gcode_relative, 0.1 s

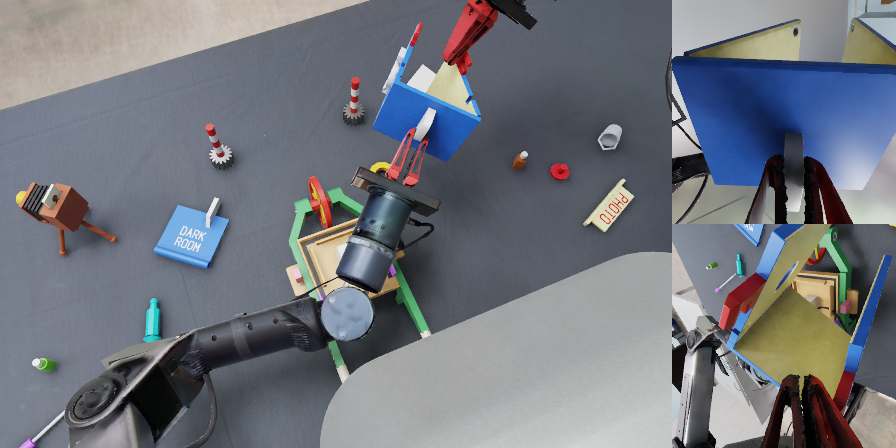R 495 -222 346, -19 66 -73, -20 -75 -63, 0. L 442 -152 276, 67 -71 21, 69 70 19, 10. Camera 169 79 783, 37 -16 -91, -40 -92 0

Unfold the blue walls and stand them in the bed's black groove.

T1 G91 G1 X-2.5 Y-8.6 Z-2.2 A0.1 B0.1 C-0.5 S0.0
T2 G91 G1 X0.0 Y0.0 Z0.0 A0.0 B0.0 C0.0 S0.0
